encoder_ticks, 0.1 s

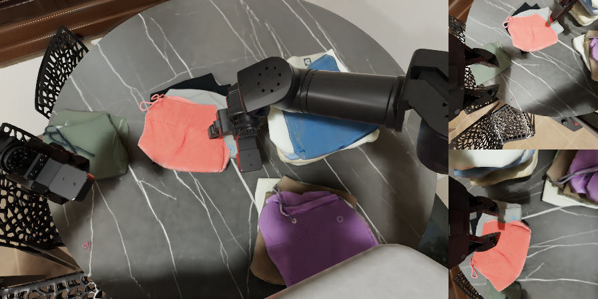R joints -95 -12 115 -69 24 -27 47, 542 14 110, 26 13 -96, -10 99 11, 45. L joints -102 85 -104 -117 -3 4 -77, 404 358 223, 9 -5 -99, -85 52 -10, 46. Camera 164 62 844, 41 -5 -91, -12 -99 0
970,1909,3357,1268,2321,1736,2581,45,892,3010,862,713,2009,2091,1168,46

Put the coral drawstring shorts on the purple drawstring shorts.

986,1927,3366,1285,2327,1736,2572,46,892,3010,862,713,2009,2091,1168,46
